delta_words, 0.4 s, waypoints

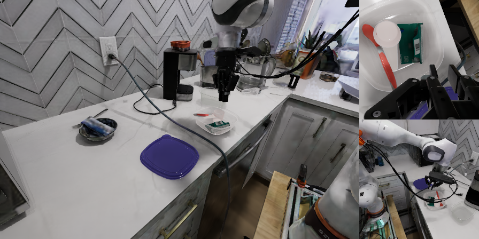R 179 257 580, 7 96 -25, 31 -26 -91, 22. Camera 408, 3 53 85, 100 -6 0

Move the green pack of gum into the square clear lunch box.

R right 5 up 15 near 1 tipright 1 open 1
